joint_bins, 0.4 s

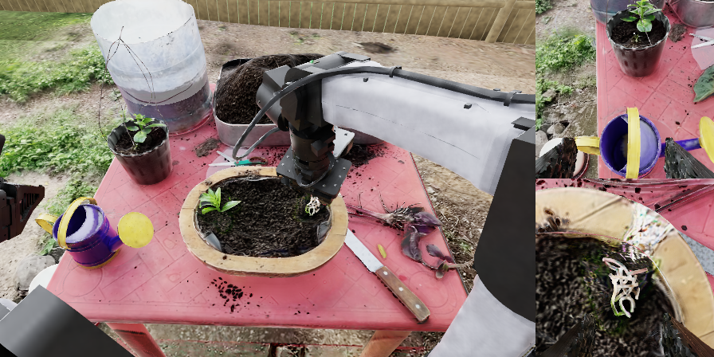R joints 34 98 84 -70 13 63, 294 -73 141, 20 -13 -97, -49 -87 1, 43. L joints 64 53 54 -57 51 58, 209 355 239, 84 -4 -53, -12 -98 -12, 54. Camera -75 -5 574, 68 2 -73, 3 -100 -1

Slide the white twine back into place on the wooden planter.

127 129 121 136 128 127 113 128 128 128 128 128 128 148
